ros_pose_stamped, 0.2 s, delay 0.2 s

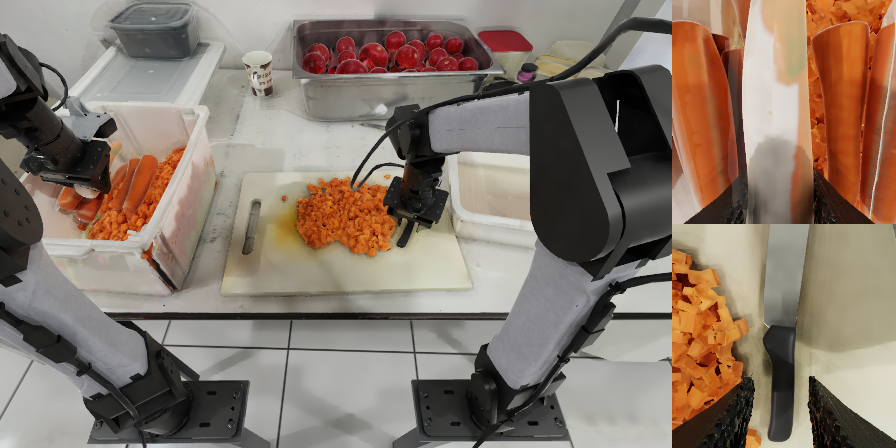R 322 -156 38, 11 -7 -99, -43 -90 2, 37. L 324 405 141, 21 11 -97, -4 -99 -12, 30. Camera -82 -2 562, 61 -1 -79, -1 -100 1
right_pose: {position: {x: 0.3222, y: -0.1558, z: 0.0381}, orientation: {x: 0.974, y: -0.217, z: 0.063, w: 0.023}}
right_gripper: {position: 0.0369}
left_pose: {position: {x: 0.3236, y: 0.4051, z: 0.1414}, orientation: {x: -0.992, y: 0.028, z: -0.107, w: 0.057}}
left_gripper: {position: 0.0303}

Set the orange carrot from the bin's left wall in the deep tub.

right_pose: {position: {x: 0.3193, y: -0.1551, z: 0.0289}, orientation: {x: 0.975, y: -0.213, z: 0.061, w: 0.022}}
right_gripper: {position: 0.0360}
left_pose: {position: {x: 0.3233, y: 0.4052, z: 0.1479}, orientation: {x: -0.991, y: 0.028, z: -0.115, w: 0.059}}
left_gripper: {position: 0.0000}
